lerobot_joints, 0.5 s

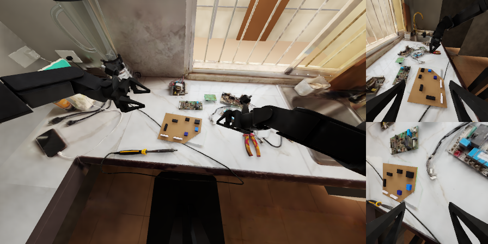R joints -35 53 59 -130 -104 -60 32, 439 -164 92, 31 44 -84, -2 -89 -46, 79. L joints 68 -57 -89 84 52 -62 21, 496 174 198, -7 -98 -20, -100 5 7, 79. Torso joints 13. Base. Camera 218 24 492, 50 0 -87, 1 -100 0
{"right_j1.pos": -35.2, "right_j2.pos": 53.2, "right_j3.pos": 59.2, "right_j4.pos": -130.2, "right_j5.pos": -104.2, "right_j6.pos": -60.0, "right_j7.pos": 31.5, "right_grip.pos": 79, "left_j1.pos": 68.3, "left_j2.pos": -57.3, "left_j3.pos": -89.3, "left_j4.pos": 83.9, "left_j5.pos": 52.3, "left_j6.pos": -61.6, "left_j7.pos": 21.3, "left_grip.pos": 79, "t1.pos": 12.8, "forward.pos": 0.0, "left.pos": 0.0, "turn_left.pos": 0.0}

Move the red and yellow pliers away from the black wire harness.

{"right_j1.pos": -26.5, "right_j2.pos": 66.7, "right_j3.pos": 70.9, "right_j4.pos": -138.2, "right_j5.pos": -79.7, "right_j6.pos": -68.0, "right_j7.pos": 17.7, "right_grip.pos": 80, "left_j1.pos": 68.3, "left_j2.pos": -57.3, "left_j3.pos": -89.3, "left_j4.pos": 83.9, "left_j5.pos": 52.3, "left_j6.pos": -61.6, "left_j7.pos": 21.3, "left_grip.pos": 80, "t1.pos": 12.8, "forward.pos": 0.0, "left.pos": 0.0, "turn_left.pos": 0.0}
